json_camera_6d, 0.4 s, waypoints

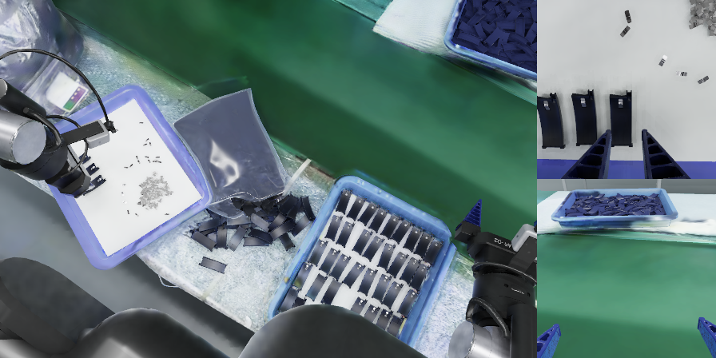R 440 65 811, 37 -74 56, 92 36 -14, 103. L -371 3 909, 14 24 96, 59 76 -27, 26. Camera 898, 0 -34 -94
{"right": {"position": [0.440, 0.065, 0.811], "rotation": [0.097, -0.568, -0.818, 0.924, 0.356, -0.138], "gripper": 0.103}, "left": {"position": [-0.371, 0.003, 0.909], "rotation": [0.796, -0.604, 0.037, 0.590, 0.760, -0.272], "gripper": 0.026}}

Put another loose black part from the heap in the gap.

{"right": {"position": [0.440, 0.065, 0.811], "rotation": [0.097, -0.568, -0.818, 0.924, 0.356, -0.138], "gripper": 0.103}, "left": {"position": [-0.318, 0.014, 0.879], "rotation": [0.754, -0.656, 0.036, 0.642, 0.724, -0.254], "gripper": 0.025}}
